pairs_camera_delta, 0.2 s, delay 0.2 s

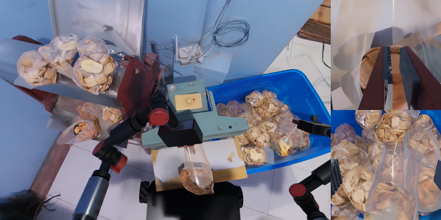R 702 65 1019, -4 -19 98, 98 16 7, 70. L 105 165 795, 43 67 60, 88 -18 -43, 8. Camera 895, -3 -35 -94

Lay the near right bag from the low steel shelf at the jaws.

R: position x=+0 y=+0 z=+0 grip=+1 | L: position x=+0 y=+1 z=+3 rotation rx=-0.2 ry=-0.1 rz=-0.1 grip=+40
